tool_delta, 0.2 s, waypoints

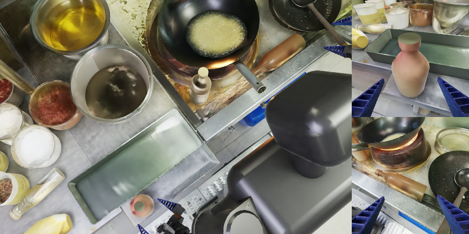R 548 977 565, -75 57 34, 42 1 91, 103. L -87 1085 -41, -73 35 58, 62 0 79, 103. Camera 1165, 0 97 26, 100 0 0

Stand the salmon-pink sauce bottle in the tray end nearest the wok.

L504500531500501500500
